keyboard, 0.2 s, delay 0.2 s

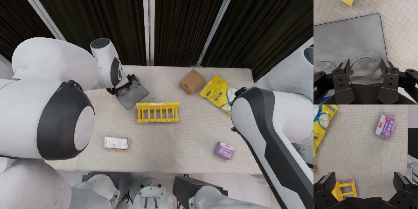R 294 569 162, -3 100 -4, -11 -5 -99, 85. L -150 821 366, 10 99 -13, -84 2 -54, 47. Camera 867, 3 94 34, 100 -4 0

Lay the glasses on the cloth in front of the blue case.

L> x40
